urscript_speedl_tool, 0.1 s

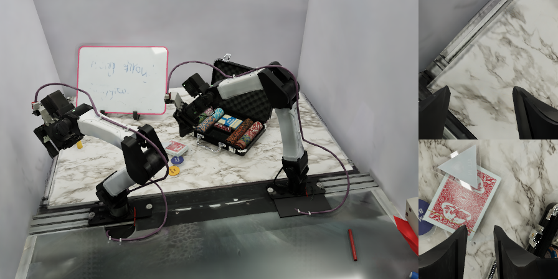R -105 840 1095, -69 72 13, 14 -4 99, 25. L -493 760 894, -62 66 42, 57 1 82, 61. Camera 928, 0 63 78, 100 0 0

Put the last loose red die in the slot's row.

speedl(in_tool([0.085, -0.073, 0.079, 0.19, -0.10, -0.18]), a=5) # right
rq_move(180) # right
speedl(in_tool([0.000, 0.000, 0.000, 0.00, 0.00, 0.00]), a=5) # left
rq_move(71) # left
